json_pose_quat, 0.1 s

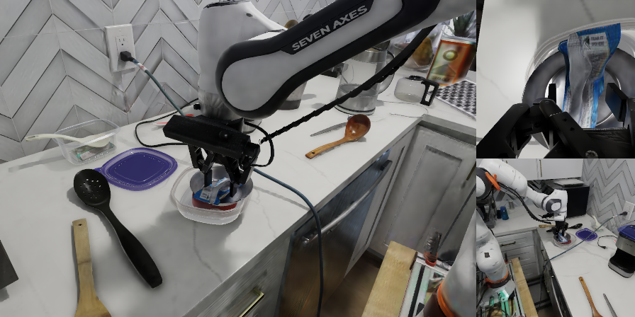R 473 97 72, 1 0 -100, 98 18 1, 54. Camera 159 509 468, 47 -70 -53, -81 -58 6
{"arm": {"position": [0.473, 0.097, 0.072], "rotation": [0.002, 0.640, 0.769, 0.002], "gripper": 0.054}}

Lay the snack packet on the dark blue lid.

{"arm": {"position": [0.471, 0.096, 0.073], "rotation": [0.001, 0.640, 0.769, 0.000], "gripper": 0.050}}
